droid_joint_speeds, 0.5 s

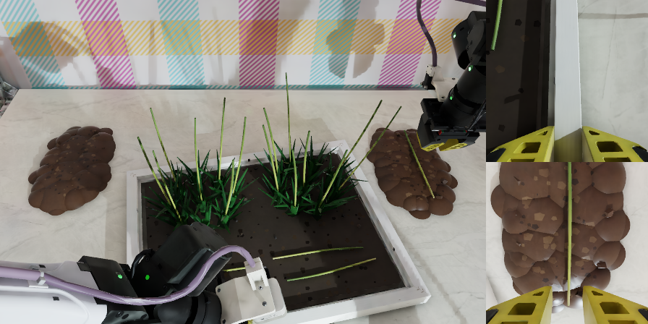R joints -6 124 110 -66 -2 -6, 462 -350 95, 18 1 -98, 0 -100 -1, 18. L joints -54 91 36 3 15 20, 173 -15 28, 12 -64 -76, -98 -19 0, 18. Camera -30 -1 585, 68 -1 -73, -1 -100 0

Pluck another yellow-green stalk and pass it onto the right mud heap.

[0.00, 0.01, 0.00, 0.00, 0.00, 0.00, 0.79, 0.11, -0.23, -0.19, -0.10, 0.14, 0.21, 0.96]
